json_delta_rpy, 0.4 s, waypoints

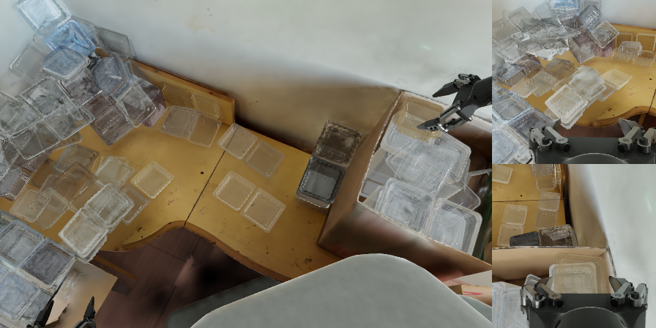R 373 -532 423, 39 19 -90, 62 -78 10, 88. L 302 327 221, 80 -23 -56, -27 -96 1, 89. Camera 99 -9 1080, 40 -15 -90, -35 -94 0

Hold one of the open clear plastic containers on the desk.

{"right": {"position": {"x": -1.2, "y": 1.4, "z": 8.4}, "rotation": {"roll": 0.1, "pitch": -0.2, "yaw": 0.1}, "grip": 1.00}, "left": {"grip": 0.95}}
